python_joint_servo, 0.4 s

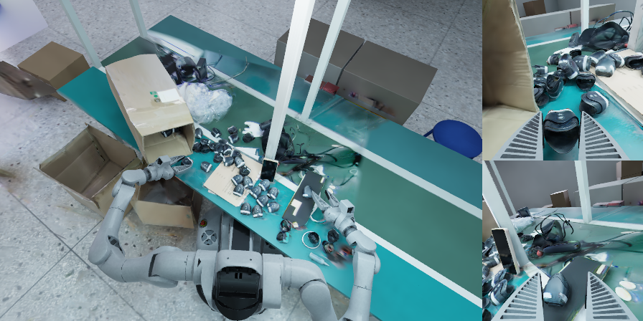R joints -130 -24 49 -134 49 -41 32, 432 -371 114, 86 34 -38, 27 -93 -23, 67. L joints 90 66 0 -93 -39 12 -45, 591 314 69, 63 -59 -50, -73 -67 -13, 56. Camera -160 -4 1347, 52 2 -85, 6 -100 2
right.servo_j([-2.268, -0.420, 0.855, -2.332, 0.848, -0.713, 0.557])
right.gripper.move(0.067)
left.servo_j([1.563, 1.151, -0.003, -1.617, -0.682, 0.214, -0.790])
left.gripper.move(0.056)

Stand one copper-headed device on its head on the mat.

right.servo_j([-2.226, -0.512, 1.002, -2.288, 0.957, -0.834, 0.597])
right.gripper.move(0.069)
left.servo_j([1.168, 1.251, 0.276, -1.808, -0.368, 0.435, -0.965])
left.gripper.move(0.052)
